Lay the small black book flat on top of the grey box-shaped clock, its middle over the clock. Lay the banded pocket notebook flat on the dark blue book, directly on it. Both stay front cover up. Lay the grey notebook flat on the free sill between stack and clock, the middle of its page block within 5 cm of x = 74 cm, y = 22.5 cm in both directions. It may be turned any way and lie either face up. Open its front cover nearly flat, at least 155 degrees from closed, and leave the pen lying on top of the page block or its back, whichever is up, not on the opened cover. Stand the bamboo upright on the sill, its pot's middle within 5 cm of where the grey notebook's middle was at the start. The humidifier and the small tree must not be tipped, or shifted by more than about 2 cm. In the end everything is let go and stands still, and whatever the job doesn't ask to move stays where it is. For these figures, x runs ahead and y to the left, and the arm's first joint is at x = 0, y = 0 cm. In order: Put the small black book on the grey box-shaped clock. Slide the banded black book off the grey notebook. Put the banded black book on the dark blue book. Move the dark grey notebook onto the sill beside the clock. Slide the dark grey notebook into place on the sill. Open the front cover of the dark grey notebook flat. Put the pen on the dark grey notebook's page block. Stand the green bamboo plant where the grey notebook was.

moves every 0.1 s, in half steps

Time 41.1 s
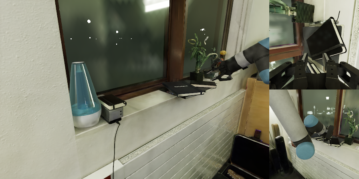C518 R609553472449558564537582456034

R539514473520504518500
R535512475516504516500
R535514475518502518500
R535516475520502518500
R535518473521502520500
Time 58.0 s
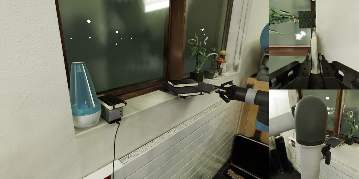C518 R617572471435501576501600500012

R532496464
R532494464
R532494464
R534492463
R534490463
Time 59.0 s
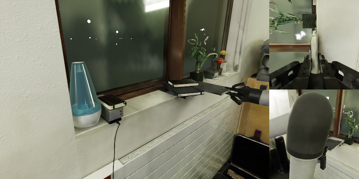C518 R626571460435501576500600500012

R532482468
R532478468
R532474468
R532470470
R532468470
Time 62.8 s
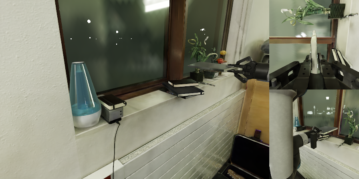C518 R615538449437500578500600500012

R286560485500504500490
R277562462
R272562439500504500490
R273562414498504500490
R279560393498506500490
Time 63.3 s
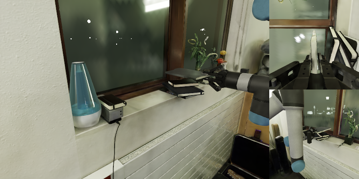C518 R582546443439500579500600500012

R290560376
R307556362
R326554353
R348550350500504500490
R372544355
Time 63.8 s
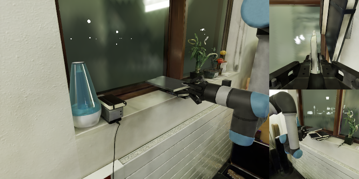C518 R554554423441500580500600500012

R396538368
R421532389
R443524419
R465518446
R478514469
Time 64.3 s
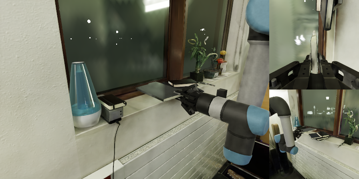C518 R543557408441500581500600500012

R488510483
R493508493
R496506497
R498506498
R498506498
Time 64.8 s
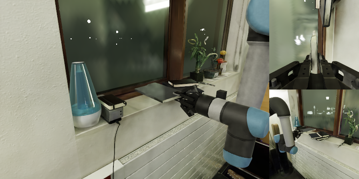C518 R542558407441500581500600500012

R498504498
hold
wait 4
R501510508
R500520514
R498530518
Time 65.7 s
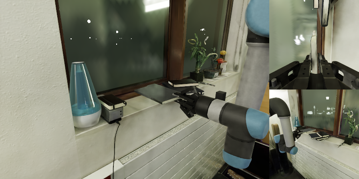C518 R541560407441500581501600500012

R499536522
R499538524
R499540526
R499536524
R501538522
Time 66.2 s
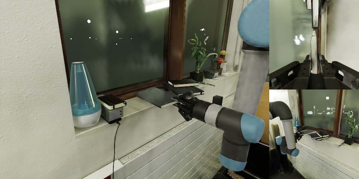C518 R541565411441500581501600500012

R502540518
R502542516
R504536512
R503528510
R503520506
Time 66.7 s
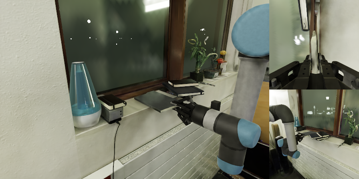C518 R541571413441500581501600500012

R502512504500500502514
R500506502500500502513
R500502502500500500513
R500502502500500500513
R502502502500500500505
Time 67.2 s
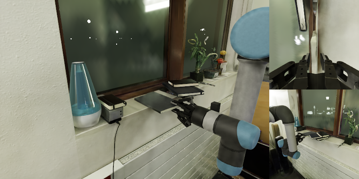C518 R541572413441500581500600500025

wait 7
R507500489498500498500
R514500480
R520500471496500497500
R524498465496500497500
R525494460494500497500
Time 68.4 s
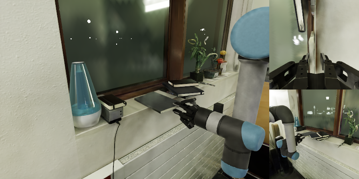C518 R544573410441502581502600498025

R527494460494500497500
R525492460494500497500
R518496471489500493479
R510500481482500488479
R499500496480500486479
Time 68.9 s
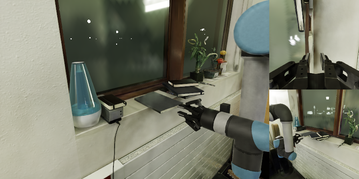C518 R547574406442509581505600493017

R493500505480500486490
R488498514487500490493
R484496518491500493500
R486494518
R488494516
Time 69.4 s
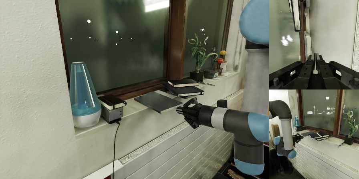C518 R546575407442518580511598486004

R490492513
R491490511
R491480509502500502497
R489468509506500501497
R487462510518500502514
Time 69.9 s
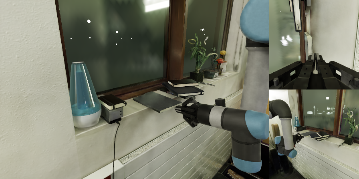C518 R545574408442517580511598486003

R485458510530498500507
R483456510545498502513
R483456508555498503513
R481458509561500504500
R481460507563502504507
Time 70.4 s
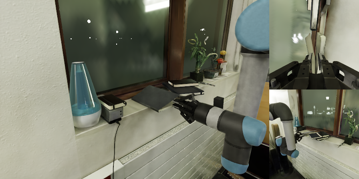C518 R542567410442498581510599509014

R481466507562504508508
R481470507558504511508
R484478504550504514511
R490486501542504515507
R494492499530502510500
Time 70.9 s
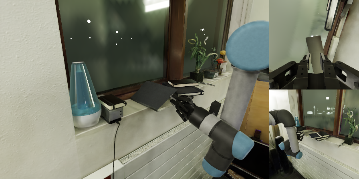C518 R540563411444472578505593536024

R498496500519502508500
R498500500511500505500
R500500500
hold
hold
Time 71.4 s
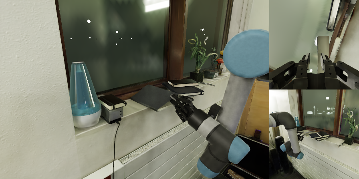C518 R540563411445466576502591542025

hold
hold
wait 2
R496492501504504483500
R492486501508508469500
R490478501514512454500
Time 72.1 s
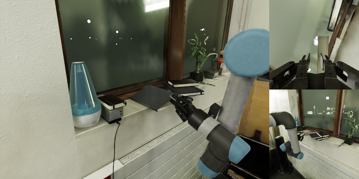C518 R539563411444468576508590544025

R488470502517514443500
R482466500516512437493
R476462499514512434493
R469462494510510434489
R464462490509510432489
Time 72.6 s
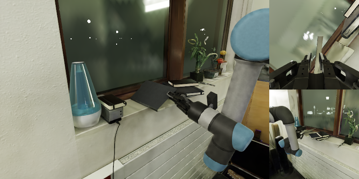C518 R537559412441481578538579548018

R464462487509508432494
R465462482511506432494
R465462478516504433500
R466464474518504435500
R466466472524502438500
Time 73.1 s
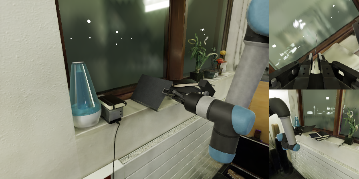C518 R531554409440496580564557551012

R464470470531502442500
R473476475526502454500
R471480476529500456500
R469480476531500458500
R473484479526500466500
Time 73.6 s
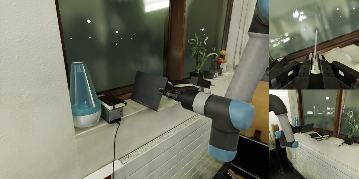C518 R527552406440501580576530557012

R471484478529500462500
R469486476531500460500
R473488479526500466500
R471490478530500464500
R467492476531500460500
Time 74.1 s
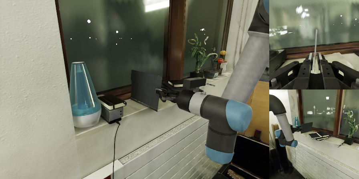C518 R523551403440501580580506560012

R473494479526500468500
R471500478529500462500
R469504476531500458500
R466510474534500453500
R464514472538500449500
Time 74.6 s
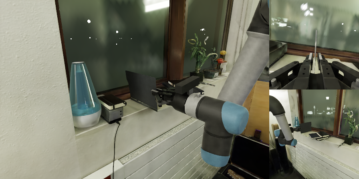C518 R519551399440500580578480559012

R464518470539500447500
R464522470541500444500
R464526472537500447506
R466528472536500451506
R469530476531500458506
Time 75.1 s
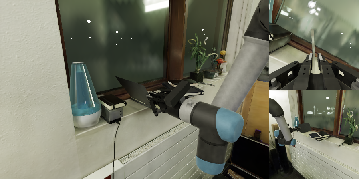C518 R513554396440500580569448551015

R471532478531500460510
R473536479529500460505
R475534481527500462500
R478538483527500462508
R480540482529500460500
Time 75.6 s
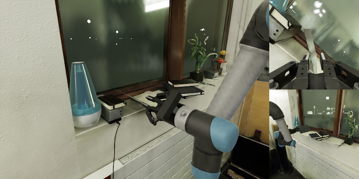C518 R510559393440500580556428542022

R482540484527500462500
R484542486529500462506
R486544488529500460500
R489540489528500464500
R500530482519500473500
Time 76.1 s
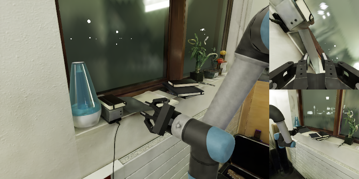C518 R507565391440500580540413530028

R509520475512500482500
R518512467507500491500
R523506463503500496500
R527504460
R534456467489500489500
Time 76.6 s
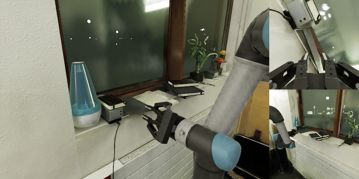C518 R510567387440500580535410526028

R541410473475500479500
R565380504462500471500
R587366531453500466500
R608366557449500464500
R593398550460500473500
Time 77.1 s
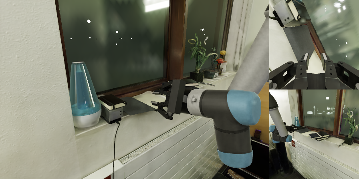C518 R519551389442523578522412543028

R600402558460500471500
R605402563458500471500
R614392572453500468500
R594412558462500475500
R596412558462502473500
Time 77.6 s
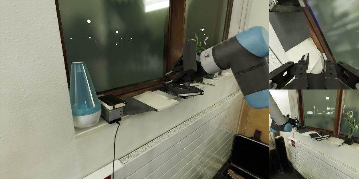C518 R533537399447548570508421561028

R598412558462502473500
R581426548469502478500
R565440536476500483500
R543460521485500490500
R525476509491500493500
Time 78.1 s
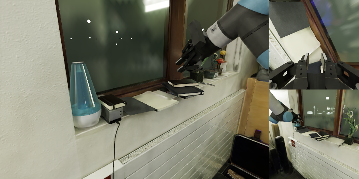C518 R544527406453563562501430572028

R514488502
R508492501
R504494499
R502494500
R502494500
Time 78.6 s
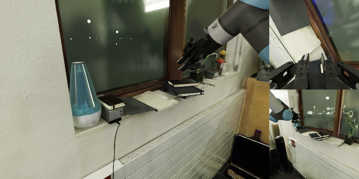C518 R545526406455565561500431573028

R502496500
hold
hold
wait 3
R503506510498502502500
R511518539493508507500
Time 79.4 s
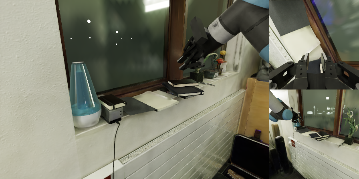C518 R545526407454565561500431573028

R529536585485516512500
R552558638477528521500
R583576689467538528500
R617592733460548537500
R601576691468540532500
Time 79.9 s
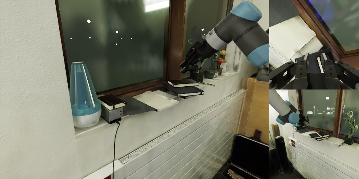C518 R554534428456567559519442579028

R630584709465546539500
R662590721461550543500
R636572676468540536500
R670580690467546543500
R700582690466550547500
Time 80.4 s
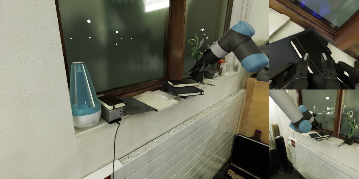C518 R576546458456569557547463580028

R665566650475540538500
R689568651473544542500
R700566640475544544500
R706564631476544545500
R694556612479540543500
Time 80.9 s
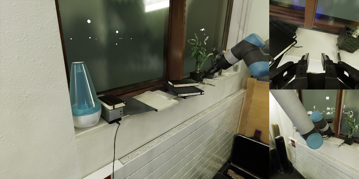C518 R604555480454567558570487570028

R656544583484532534500
R606530553489522522500
R562520530494512513500
R532512516497506506500
R515508510
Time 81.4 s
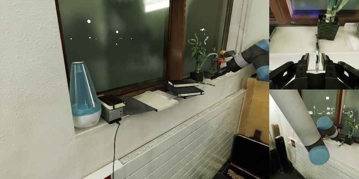C518 R620559488453564560578499562028

R507506505
R502504504
R500504502
hold
hold
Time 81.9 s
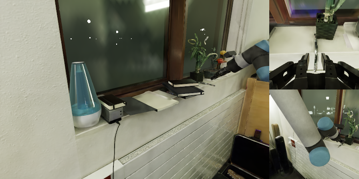C518 R621560489453564560578500562028

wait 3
R493506507
R488514516
R483522522
R480526529
R478528531
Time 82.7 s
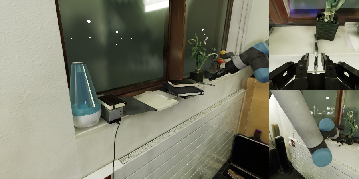C518 R619562491453564560578500562028

R478530531
R483524524
R483524524
R483524524
R479526527
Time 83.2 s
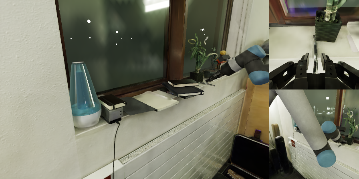C518 R617566495453564560578500562028

R478528529500498500500
R483524522
R484520518
R488516514
R491510509500500500472
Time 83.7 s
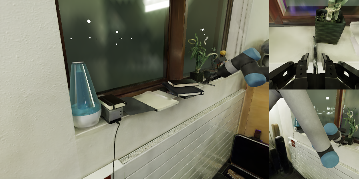C518 R614569499452564560578500563028

R495508505500500500472
R496504502500500500472
hold
R498502500500500500486
R500502498498500500492
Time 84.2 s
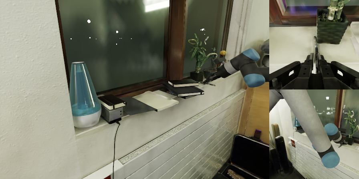C518 R614570499452564560578500562009

R500502498498500500492
R500502498498500500492
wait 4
R499490496
R499478496
R488436473
R480396452
R459380429
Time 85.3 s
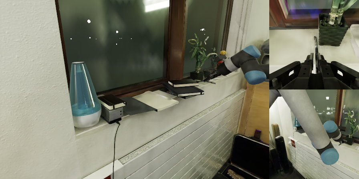C518 R613564497452564559578501562009

R442380411
R429388400
R420396395
R418402398
R418408400
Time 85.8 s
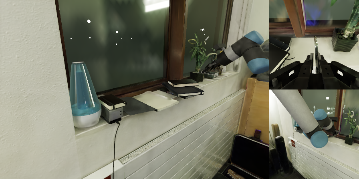C518 R602548483452565559578501562009

R435426422
R454446441
R473464461
R485478478
R492488487
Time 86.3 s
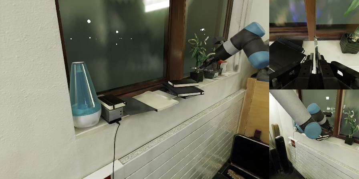C518 R595541475452564559578501563009

R497492492
R499494494
R499494496
R499496496
R500496498
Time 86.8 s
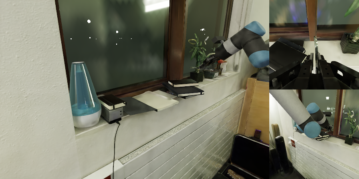C518 R595540475452564559578501562009

hold
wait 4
R483506496
R437518484498500498492
R370536460496502497492
R293554426495502495492
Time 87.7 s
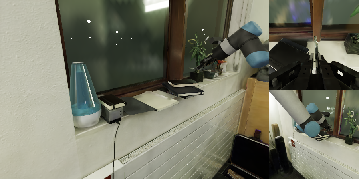C518 R588542472453565559578501562009

R318548433496502497492
R271558398498504496492
R240564362500506498492
R287552380
R266556347502506500492
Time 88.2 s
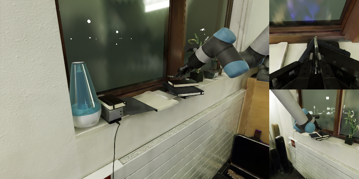C518 R554550457455567559580500561009

R332540383
R322542358504504503492
R331540350505504505492
R355536363505502505492
R396526398504502503492
